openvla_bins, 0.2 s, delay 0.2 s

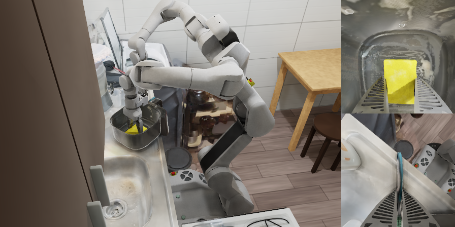R -172 -60 1786, 0 78 63, 74 42 -52, 10. L -193 97 1577, 0 78 63, 76 41 -50, 72. Base. Head 0 41. Camera 1102, 0 -77 -63

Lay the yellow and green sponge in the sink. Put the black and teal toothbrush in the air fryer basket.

129 128 128 128 128 128 10 128 125 123 128 127 126 144 128 128 128 128 128
